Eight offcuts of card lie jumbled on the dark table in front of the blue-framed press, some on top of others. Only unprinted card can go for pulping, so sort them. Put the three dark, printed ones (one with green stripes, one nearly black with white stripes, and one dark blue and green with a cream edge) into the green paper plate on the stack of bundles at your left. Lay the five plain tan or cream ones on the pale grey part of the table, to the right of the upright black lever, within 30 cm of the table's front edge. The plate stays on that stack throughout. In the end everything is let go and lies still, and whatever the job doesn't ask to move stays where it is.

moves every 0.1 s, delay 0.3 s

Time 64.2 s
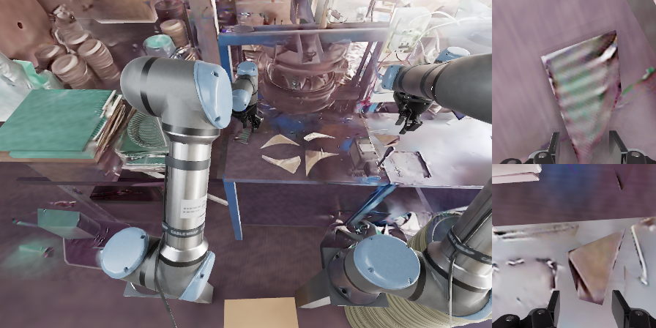C555 R659675416500600499511501599052 L498696442500600501417500555049

L500504498
L500503498
hold
hold
hold
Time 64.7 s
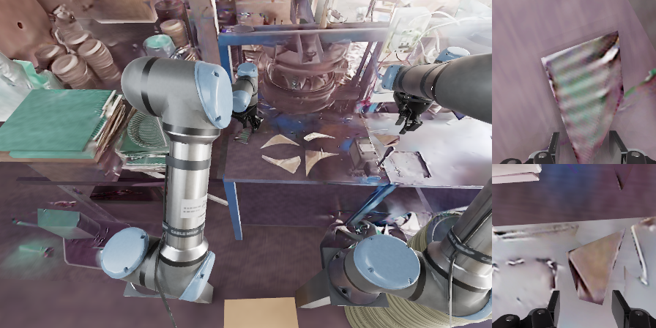C555 R659675416500600499511501599052 L498697441500600500417500555049

hold
hold
L500499501501500500480
L500499501501500500480
L500499501501500500480
hold
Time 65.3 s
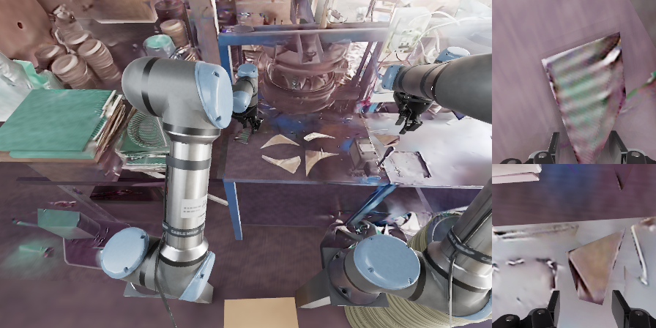C555 R659675416500600499511501599052 L498697441500600500417500555049

L500499500500500500495
hold
L500498500500500500471
L500498500500500500471
L500492500500500500471
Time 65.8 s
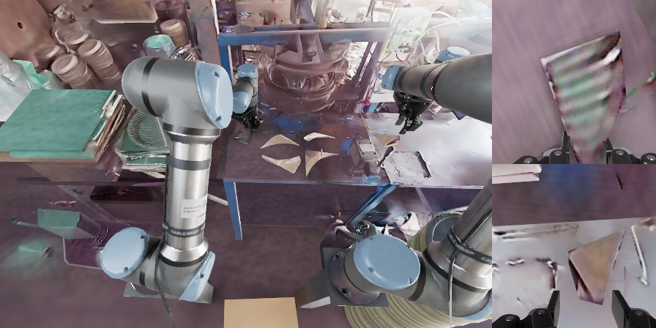C555 R659675416500600499511501599052 L498698441500600500417500555030

L499486500
L495471499
L492458499
L484441498500497500490
L477428497500494500490
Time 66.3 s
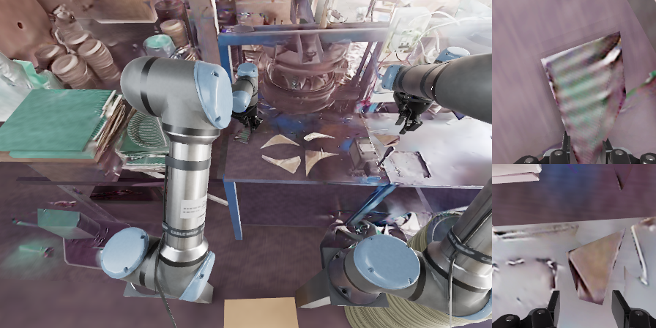C555 R659675416500600499511501599052 L498695441500600500417500555029

L470419496500492500490
L466414495500490500490
L472433496500492500490
L470432495500491500490
L468431494500491500490
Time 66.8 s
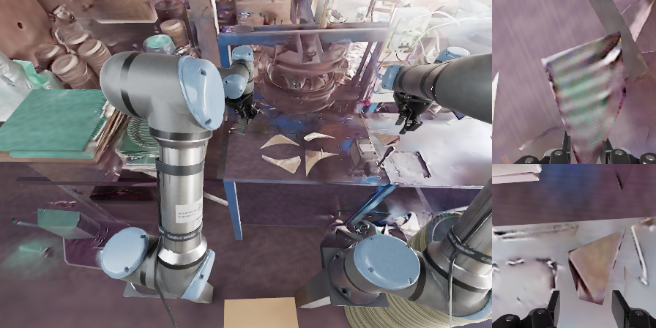C555 R659675416500600499511501599052 L492675440500600500414500551029

L463425493500490500490
L460419493500489500490
L468437494500492500490
L467435494500491500490
L465433493500491500490
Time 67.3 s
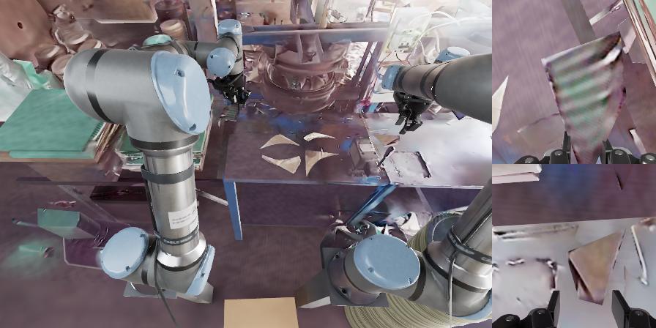C555 R659675416500600499511501599052 L483654438500600500410500543029

L472447495500493500490
L479462497500495500490
L487478498500497500490
L493489500
L496494501
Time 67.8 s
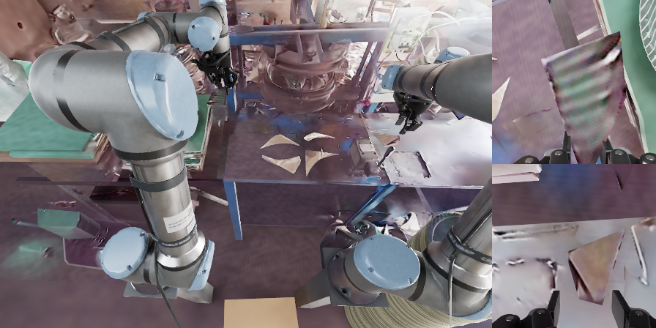C555 R659675416500600499511501599052 L473635436500600500406500535029

L498498501
hold
hold
L501502500
L501502500
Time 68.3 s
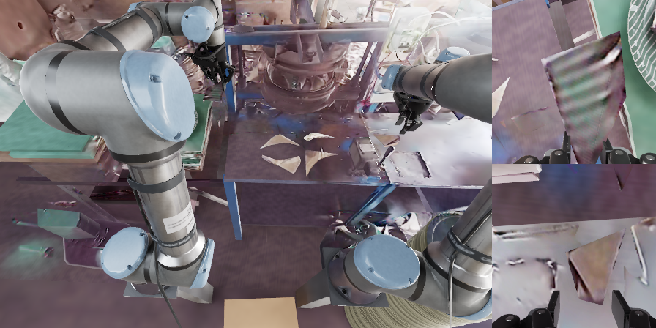C555 R659675416500600499511501599052 L471632436500600500406500534029

L501502500
L501502500
L501502499
L501502499
hold
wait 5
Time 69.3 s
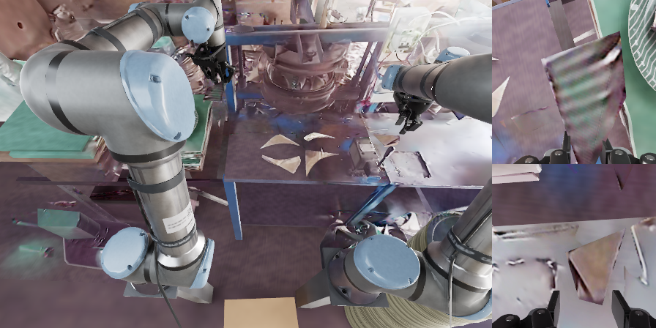C555 R659675416500600499511501599052 L471632436500600500406500534029

L489503501500499500490
L461513503500496500490
L421528503501491500490
L379542498501487500490
L394536497501488500490
L373545485501486500490
L405533486501489500490
L389540474501487500490
L382544463500486500490
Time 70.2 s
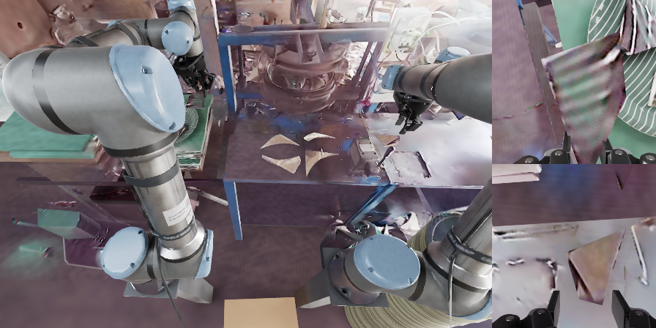C555 R659675416500600499511501599052 L445642436500600500403500524029

L405535468500489500490
L410534463500489500490
L431526468501491500490
L452518476501494500490
L470510485501496501490
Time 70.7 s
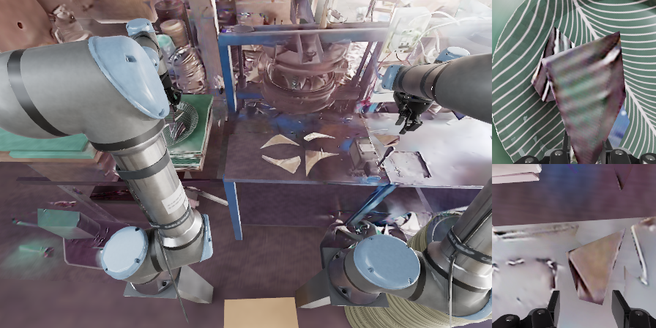C555 R659675416500600499511501599052 L413655428500600500401500512029

L484505492
L492501496
L496499498
L497498499
L498498500
